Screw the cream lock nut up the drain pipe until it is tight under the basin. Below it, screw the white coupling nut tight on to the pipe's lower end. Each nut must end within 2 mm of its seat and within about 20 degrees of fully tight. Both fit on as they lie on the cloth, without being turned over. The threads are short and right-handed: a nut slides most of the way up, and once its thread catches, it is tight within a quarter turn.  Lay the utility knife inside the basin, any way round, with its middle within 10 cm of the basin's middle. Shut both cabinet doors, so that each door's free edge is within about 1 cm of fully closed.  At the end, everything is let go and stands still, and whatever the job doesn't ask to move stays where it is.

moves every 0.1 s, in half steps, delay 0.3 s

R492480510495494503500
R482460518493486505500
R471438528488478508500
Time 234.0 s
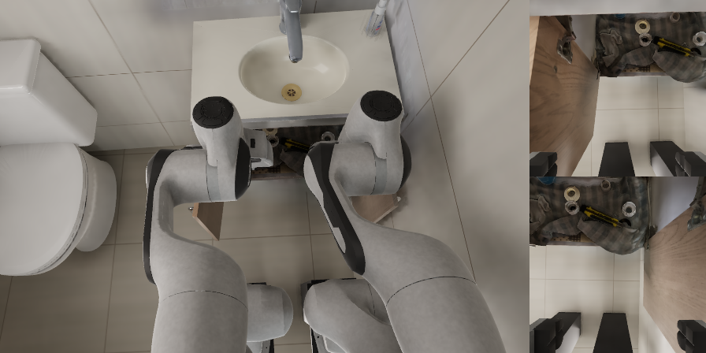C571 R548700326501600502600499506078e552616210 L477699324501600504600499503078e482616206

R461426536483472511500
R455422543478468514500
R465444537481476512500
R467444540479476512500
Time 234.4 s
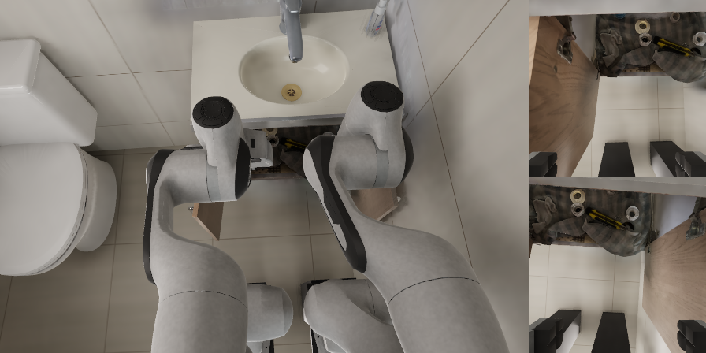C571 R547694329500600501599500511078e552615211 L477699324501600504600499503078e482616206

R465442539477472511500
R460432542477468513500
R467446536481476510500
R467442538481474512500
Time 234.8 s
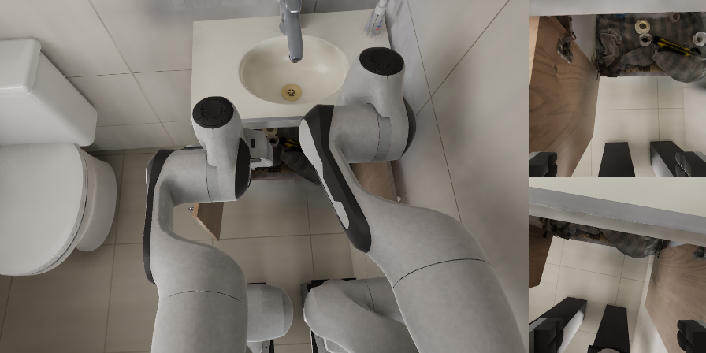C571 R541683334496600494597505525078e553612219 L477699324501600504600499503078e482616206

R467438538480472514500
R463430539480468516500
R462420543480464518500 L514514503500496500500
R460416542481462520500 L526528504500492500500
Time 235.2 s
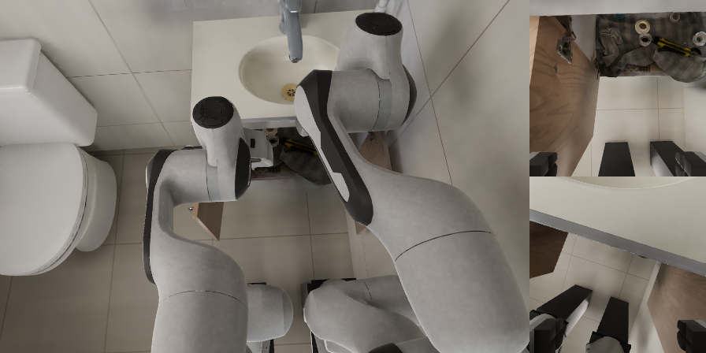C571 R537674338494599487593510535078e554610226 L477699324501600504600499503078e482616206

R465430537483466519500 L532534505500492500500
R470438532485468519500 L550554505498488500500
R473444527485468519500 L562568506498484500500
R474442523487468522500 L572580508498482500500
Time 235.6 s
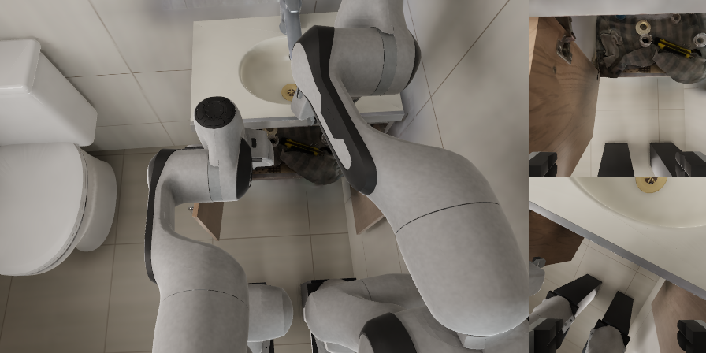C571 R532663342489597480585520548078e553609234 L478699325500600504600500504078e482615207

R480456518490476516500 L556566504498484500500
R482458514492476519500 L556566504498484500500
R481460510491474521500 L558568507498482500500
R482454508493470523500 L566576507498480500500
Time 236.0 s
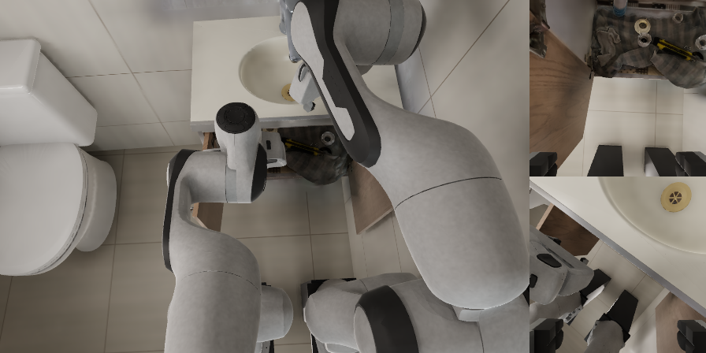C571 R529654345484595474576529559078e553608242 L486707326499600504599501510078e483614212

R486464507494476519500 L552564504496484499500
R487466505496476520500 L552570504497482497500
R487466503495476521500 L554574508497480495500
R485462501495472523500 L559584509499478496500
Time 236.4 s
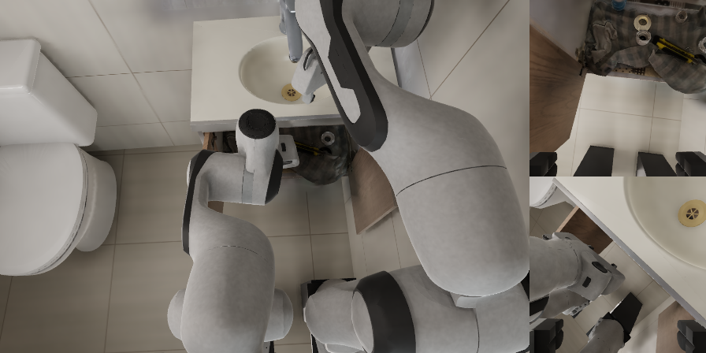C571 R526648346479593470565536567078e552608245 L494715327497600504598502518078e484611219

R489470502496478520500 L548570505497482497500
R489470502496478520500 L548576505497482495500
R490472500497476524500 L548580507497480493500
R488468497498474526500 L553588510497476493500
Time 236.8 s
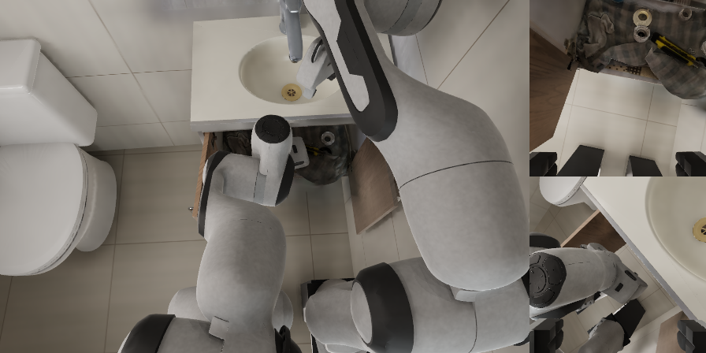C571 R525643346474591468554542573078e552608247 L501724328497600503597502526078e485609229

R492474498498478520500 L543572508497480493500
R493472496498478520500 L539578509498480491500
R491472496497476524500 L538584515498478491500
R489468495498474526500 L539594517498474489500
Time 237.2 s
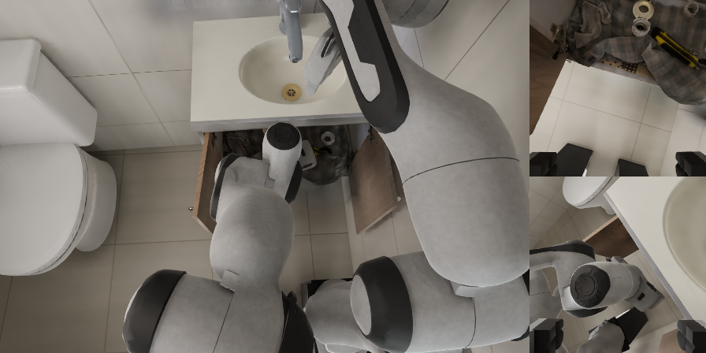C571 R524639345467588465541546578078e552608249 L508735329499600503594500535078e487609242

R492476498498478520500 L531578515498480491500
R492474498498478520500 L529584517498480491500
R491472496499476524500 L526588520498478489500
R491466496498474526500 L528598523499474487500
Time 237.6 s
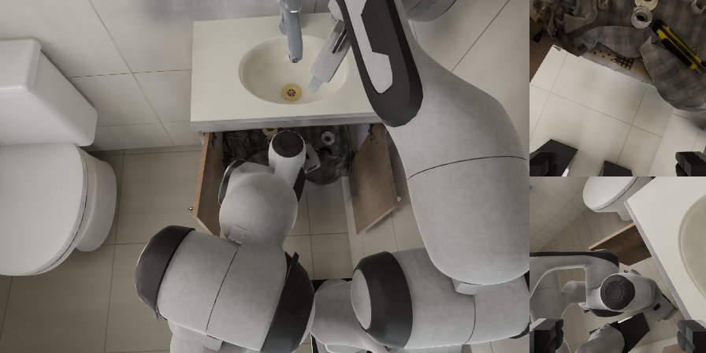C571 R523635344462584463528549582078e553609250 L513746330503600504589496544078e487610255

R494474499500478520500 L520582519498480489500
R494476499498480518500 L521586523498478489493
R492478498498480518500 L528588531500476490493
R492476498498480518500 L535596535503472488500
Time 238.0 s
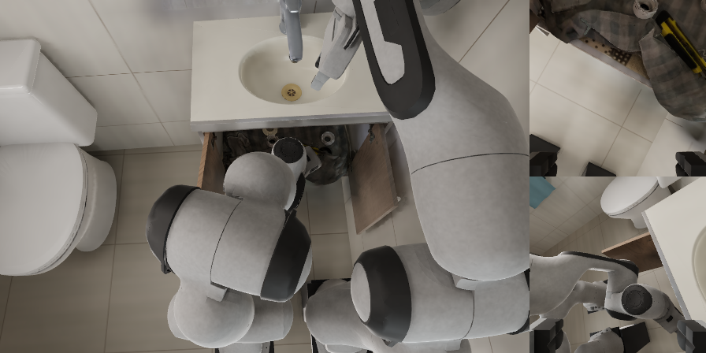C571 R522631343457581459515551585078e553609252 L516756332508600505584491553078e488614270

R494482499499484514500 L531578527502478490500
R496484501497486512500 L535576537504476491500
R496484499497486512500 L536574551508474490500
R496484499497486512500 L540572560510470490500
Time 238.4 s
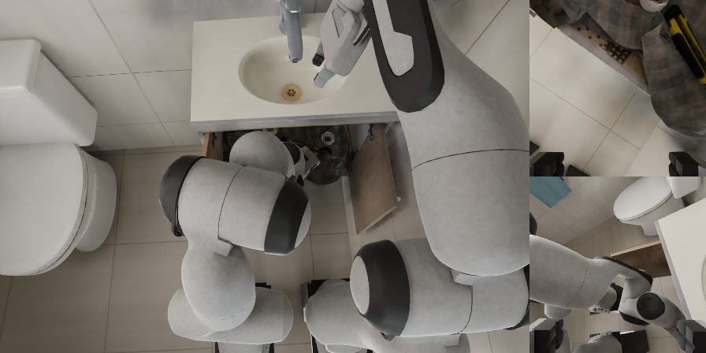C571 R521628342454578457505551586078e553609253 L520767336512599508577486563069e489621283

R496488501498488510500 L545564572512468490494
R498490502498490510500 L548556580516468491494
R498492502498490508500 L548546587518468494495
R498494502497492505500 L547534591518468494500
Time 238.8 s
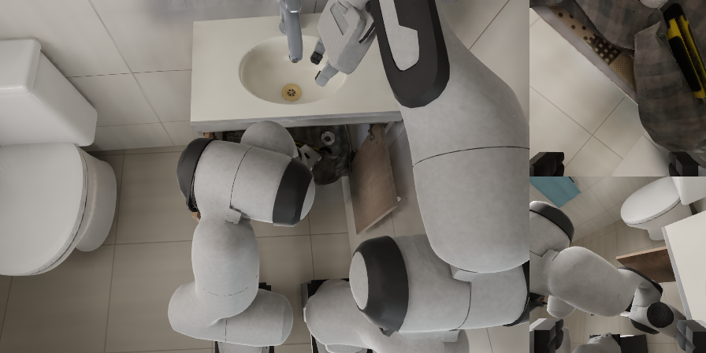C571 R521626342453576455500551586078e553609254 L524773342515598514569479570069e492628293

R498494502497494505500 L546526594519470496500
R498494502497494503500 L543518594519470496500
R500496502 L531516573515478497500
L529516564515480497496
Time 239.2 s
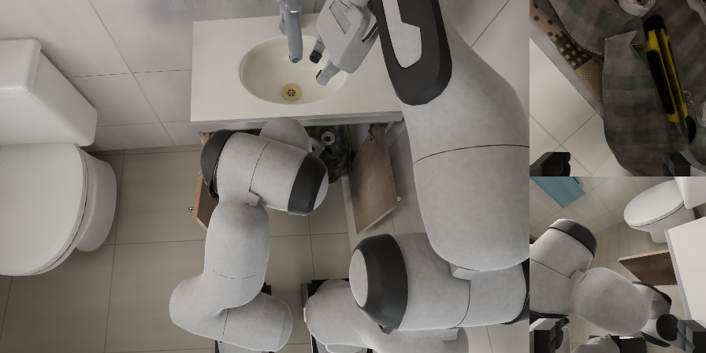C571 R521626342452575454497550586078e553609255 L530778354516596525557471577061e499636299

L522516556513482499500
L519516553513482499500
L519514545511484498500
L518514539509486498500
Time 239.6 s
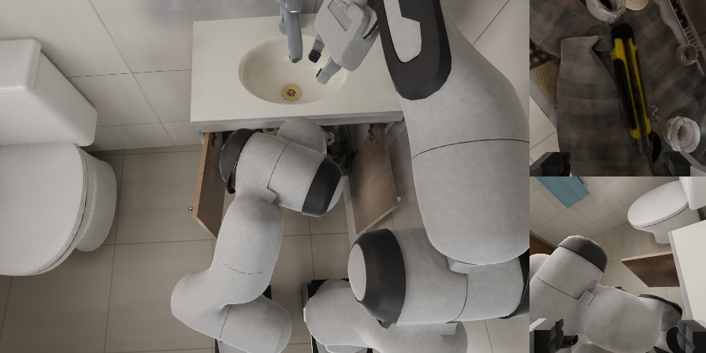C571 R520625342452574452494551586078e553609256 L536778366515593535547463580054e506641301

L513514532508488500500
L510514529506488499500
L509514525506490499500
L507512522506490499500
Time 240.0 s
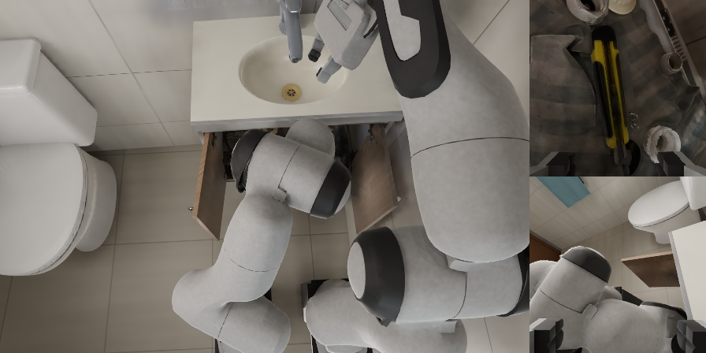C571 R520625342452574452494551586078e552609257 L538778371513591539543459580054e510644301

L507512522506490499500
L508512520506490501500
L507512516504492501500
L504512509504494501500
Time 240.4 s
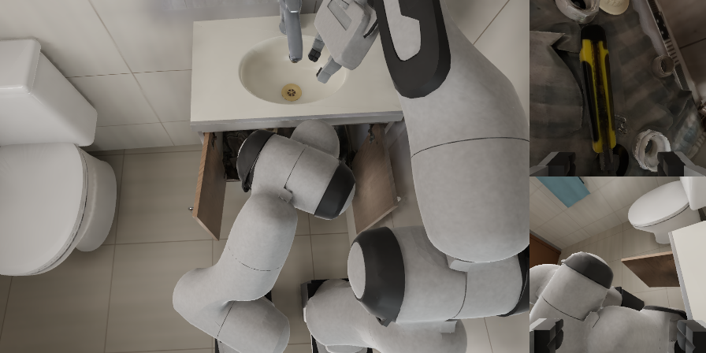C571 R520625342452574452494551586078e552609257 L540778375513590542540457581054e512646301

L501512504
L497512503
L497512503
L499510504
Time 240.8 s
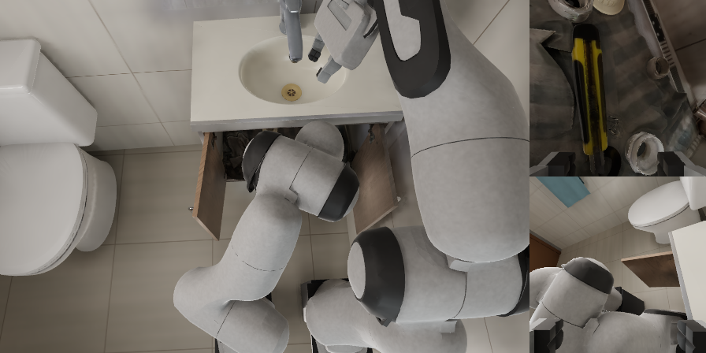C571 R520625342452574452494551586078e552609257 L541778376512589544539456581054e514647301

L500510502
L502508500
L502504500
hold
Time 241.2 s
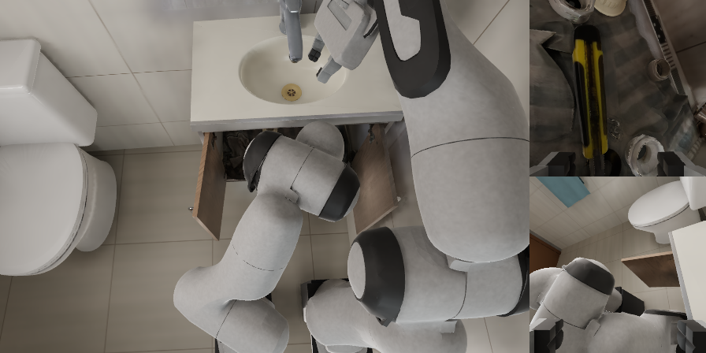C571 R520625342452574452494551586078e552609256 L540779377511589544538455581054e515648301

hold
hold
hold
hold
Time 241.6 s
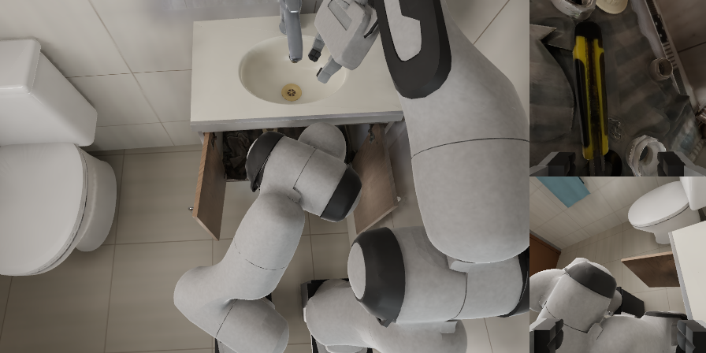C571 R521625342452574452494551586078e552609256 L541780377511589545537455581054e516649301

hold
L498508500493498503500
L496518499488496508500
L494536501478492514500
L496550501471490518500
L499558504471490520500
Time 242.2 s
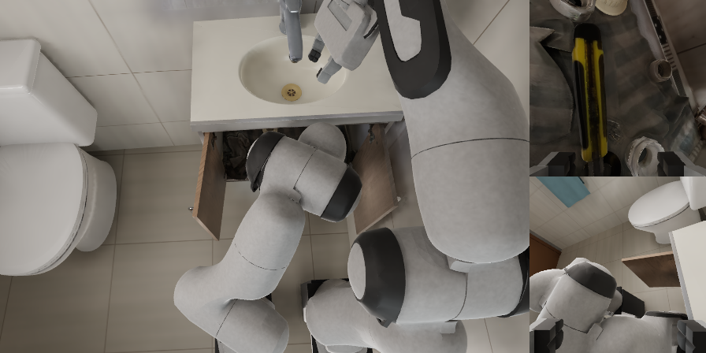C571 R521625342452574452494551586078e552609256 L540780377510589544537455582054e517649301

L501558506473490519500
L498554508478492516500
L496546509483494513500
L492540508486494509500
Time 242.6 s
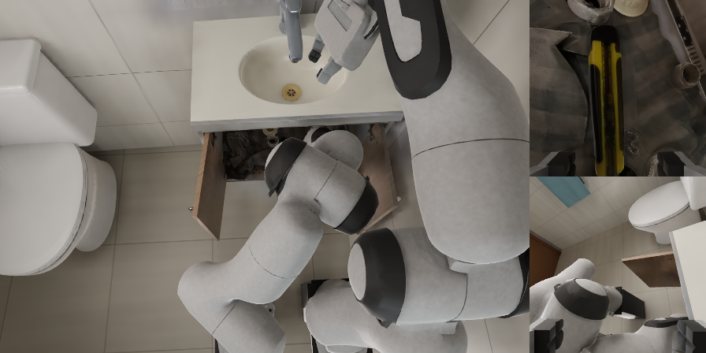C571 R521625342452574452494551586078e553609256 L539785377500594534536469588054e525652297

L492534506488496508500
L493530505488496506500
L495528503488496506500
L496524501489498504500
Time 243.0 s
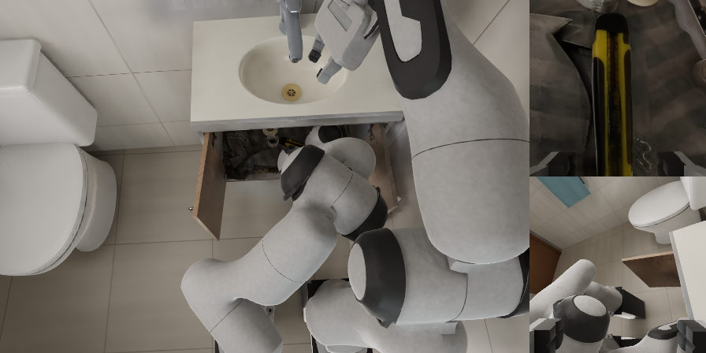C571 R521625342452574452494551586078e553609256 L539791378493596527535477591054e531657295

L496522501489498504500
L496522501489498504500
L494518501491498504500
L494514501493498505500
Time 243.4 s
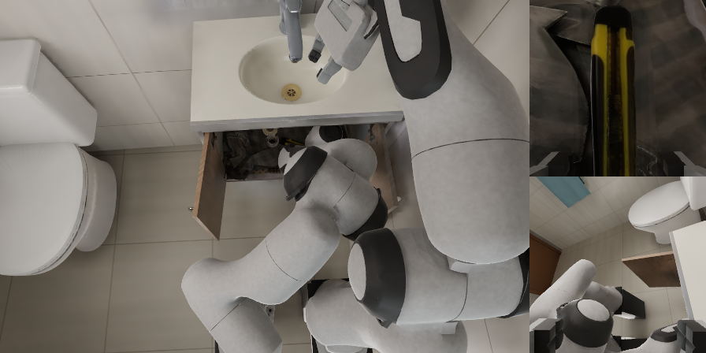C571 R521625342452574452494551586078e553609256 L538794378492597525534480592054e532660296

L496510499493498503500
L497508497493498503500
L497508495493500503500
L495508495493500503500
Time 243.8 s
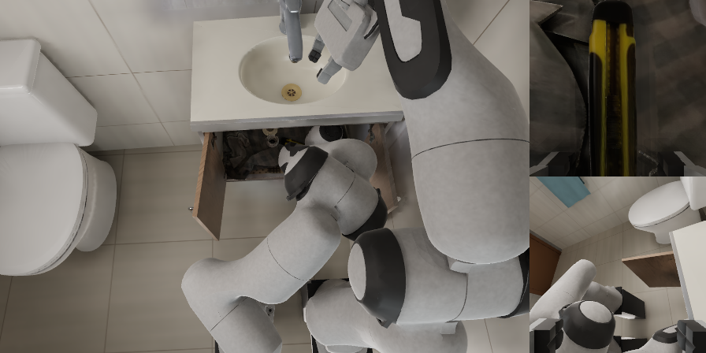C571 R521625342452574452494551586078e553609256 L538795379491597523534481592054e533661296

L497506497495500503500
L497504497
hold
hold
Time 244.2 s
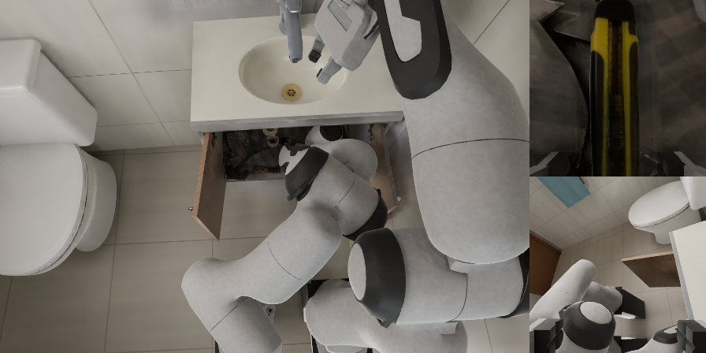C571 R521625342452574452494551586078e553609256 L538796379490597522533483593054e533662296

hold
L498502500500500500494
L498502500500500500494
L500500500500500500487
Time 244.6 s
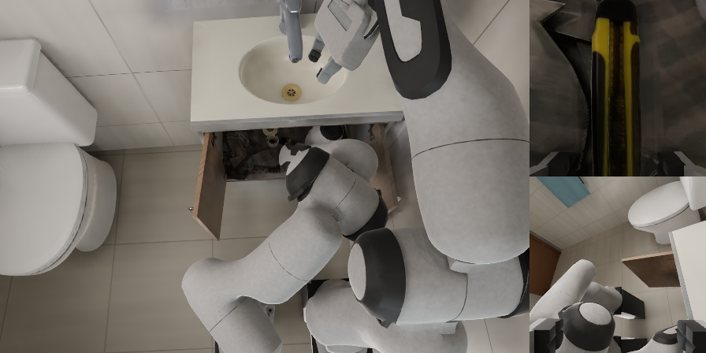C571 R521625342452574452494551586078e553609256 L538796379490597521533484593054e533662296

L500500500500500500487
L500500500500500500494
L500498500500500500487
L500498500500500500487
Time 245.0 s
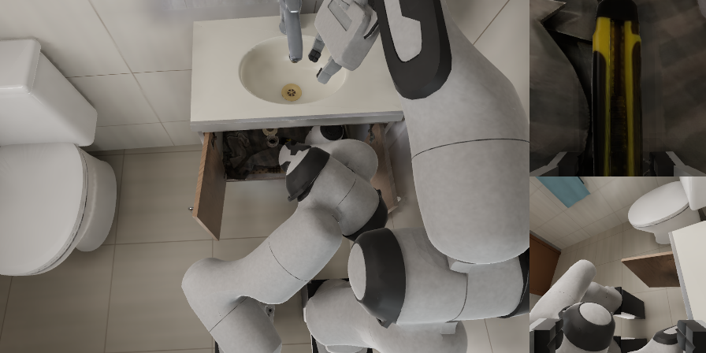C571 R521625342452574452494551586078e553609256 L538796378489597521533484593030e533662296

L500498502500500500487
L500498502500500500494
L500498502500500500494
L502486502503502497494
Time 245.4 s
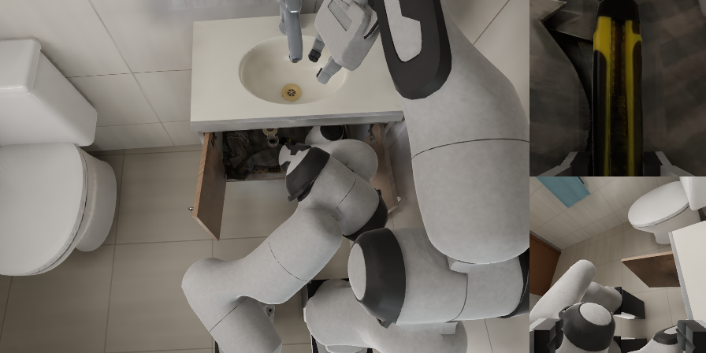C571 R521625342452574452494551586078e553609256 L538796378489597520533484593030e533662296

L502472502505502495504
L504450499513506489500
L505430495522510482500
L505420485528514477500
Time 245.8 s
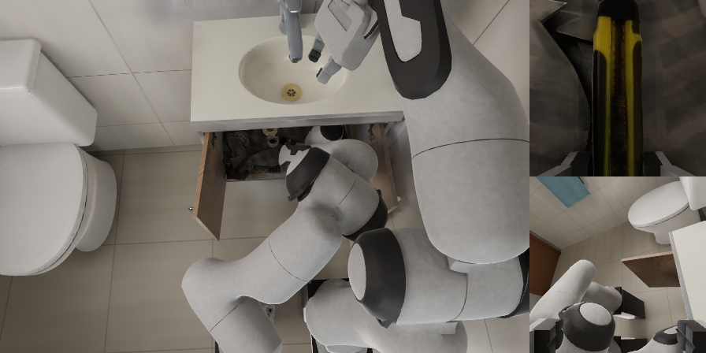C571 R521625342452574452494551586078e553609256 L538796378489597521533484593030e533662296

L502418474528516476500
L501416467530516476500
L499416467530516476500
L496432470522514484500
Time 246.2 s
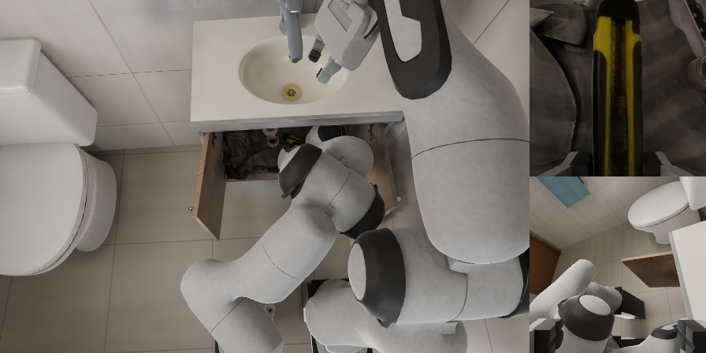C571 R521625342452574452494551586078e553609256 L540789380498595532535470589030e527657298

L493450478514510491500
L491462484509508498500
L495472485506506499500
L499476487506506499500
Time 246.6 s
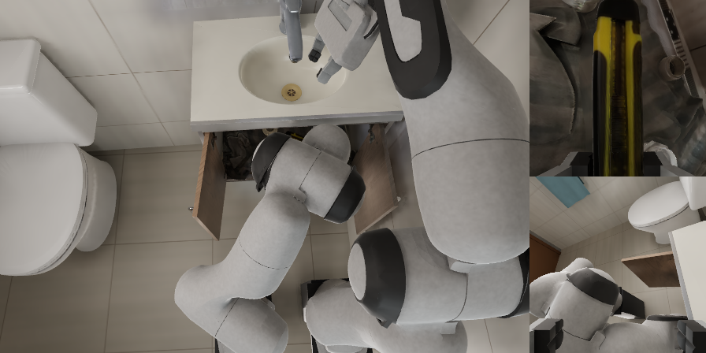C571 R521625342452574452494551586078e553609256 L541782377509590542535458583030e518651302

L497476487506506499500
L494480490
L493486494
L495490497
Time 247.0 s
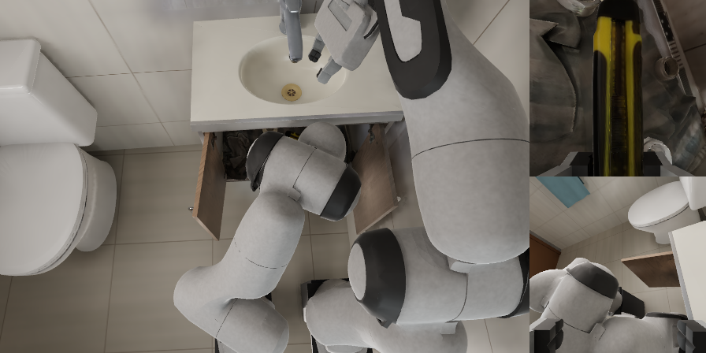C571 R521625342452574452494551586078e553609256 L541781377510590543536456582030e516650302

L498496500
hold
L502504500
L502506502
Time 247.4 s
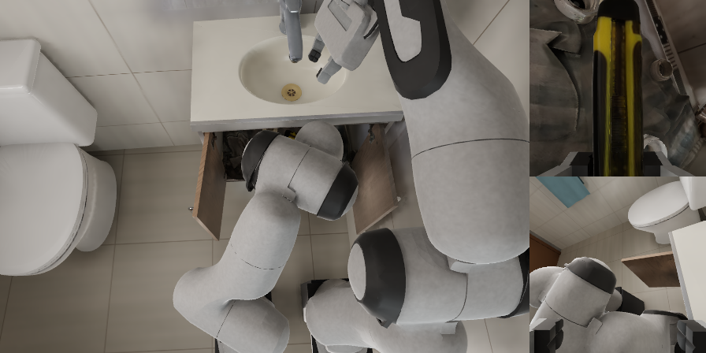C571 R520625342452574452494551586078e553609256 L540778376511589544537455581030e514648302

L502506502
L502504502
L502504502
L502504502
L502504502
L502504502
L502504502
L502504502
L502504502
L501502504
L501502504
L501500504
L501500504
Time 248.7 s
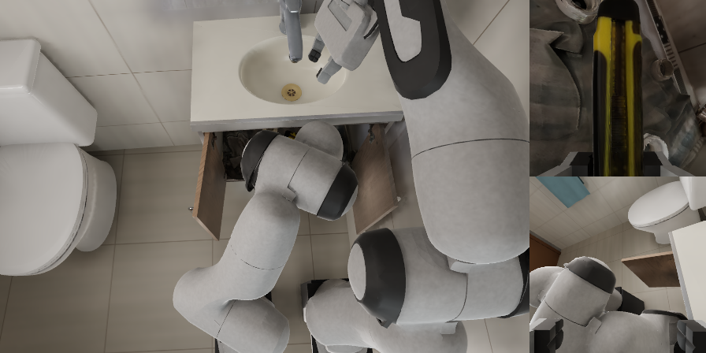C571 R521625342452574452494551586078e553609256 L540779375511589544538455581030e514647302

hold
hold
hold
hold
hold
